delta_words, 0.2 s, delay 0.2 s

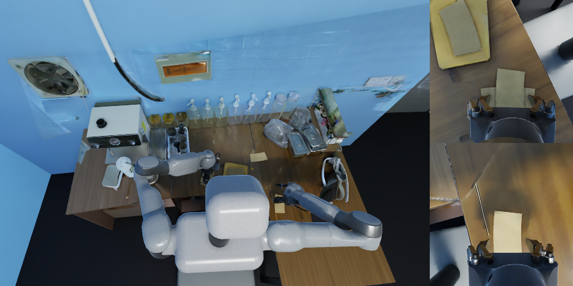R 431 1459 379, 2 100 9, 99 0 -13, 75. L -19 1462 543, 8 100 -2, -33 0 -94, 81. Camera 1485, 1 87 49, 100 -1 0

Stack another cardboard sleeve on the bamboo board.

R down 8 near 1 tipaway 0 open 1 L left 1 down 7 away 1 tipaway 0 close 1
